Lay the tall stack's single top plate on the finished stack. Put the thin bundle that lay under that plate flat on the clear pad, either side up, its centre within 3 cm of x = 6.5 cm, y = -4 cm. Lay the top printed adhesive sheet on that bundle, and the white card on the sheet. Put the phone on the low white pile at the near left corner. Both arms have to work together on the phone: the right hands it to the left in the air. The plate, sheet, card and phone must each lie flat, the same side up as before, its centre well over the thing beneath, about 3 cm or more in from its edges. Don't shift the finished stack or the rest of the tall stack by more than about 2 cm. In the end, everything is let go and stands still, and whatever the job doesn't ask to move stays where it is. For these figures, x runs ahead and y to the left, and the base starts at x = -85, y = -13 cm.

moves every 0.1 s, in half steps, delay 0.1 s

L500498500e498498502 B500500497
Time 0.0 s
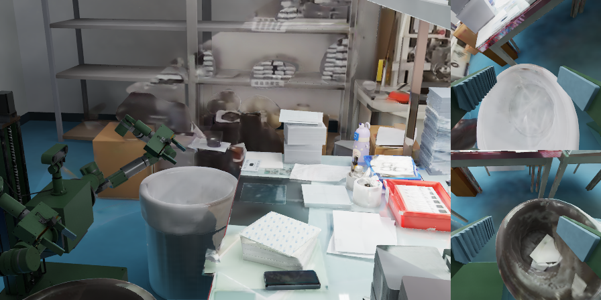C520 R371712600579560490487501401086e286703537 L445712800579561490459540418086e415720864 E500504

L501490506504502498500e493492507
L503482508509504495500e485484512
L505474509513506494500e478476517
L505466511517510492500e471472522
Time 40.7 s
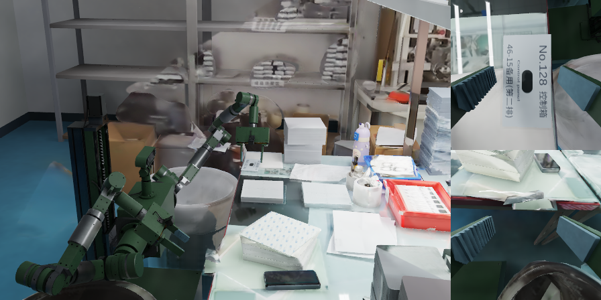C520 R467705591577563486490490401086e384693532 L528714790495590458402503519087e485698866 E500504

R561442507466488522500e568408546
R575444517463484527500e591402555
R588450529461478531500e612408563
R602464540464474533500e629420569
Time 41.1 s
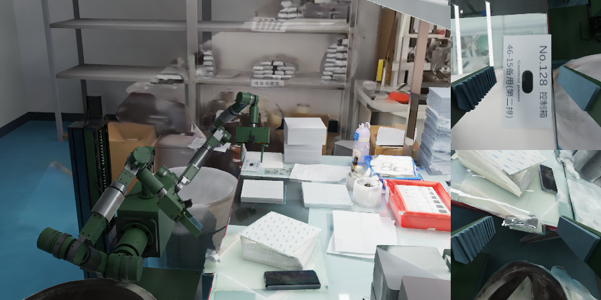C520 R482693594567571478507464407086e401676543 L528714789495590458402503519087e485698866 E500504

R611482551466472536500e644436573
R614500558468470538500e655454578
R611520565473468540500e655476580
R603536568477468539500e649494578
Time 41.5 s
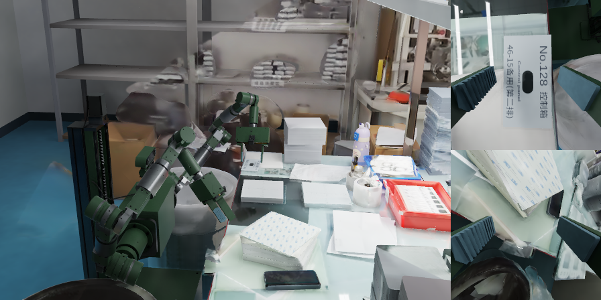C520 R505691605552581473539450423086e430666558 L528714789495590458402503519087e485698866 E500504

R593546567482468536500e638510574
R578552563488472534500e619520566
R561550553492476529500e596524557
R541542541493482523500e570522544
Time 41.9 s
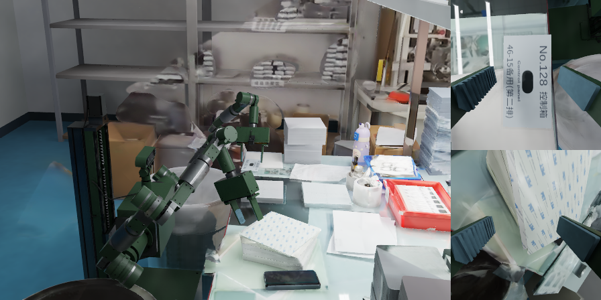C520 R522701618537589474566455440086e453667570 L528714789495590458402503519087e485698866 E500504

R523526525496490513500e541514525
R509510511e515506510
hold
hold
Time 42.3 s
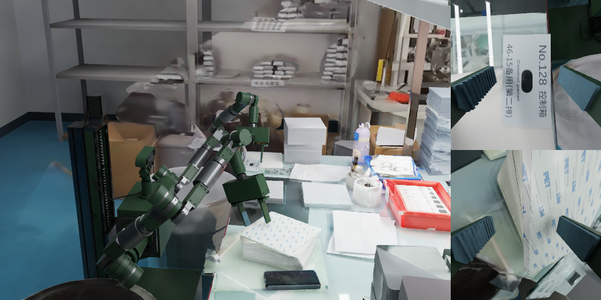C520 R525704622533591474571458444086e461670575 L528714790495590458402503519087e485698866 E500504

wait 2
R500510500
R498518500
R498520498
R500518498e487494493
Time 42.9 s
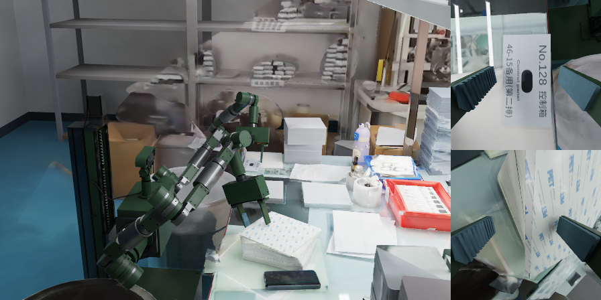C520 R525706621533591474571457444086e461670575 L528714790495590458402503519087e485698866 E500504

R495512505e484488500
R487504510
R485502512
R485500512
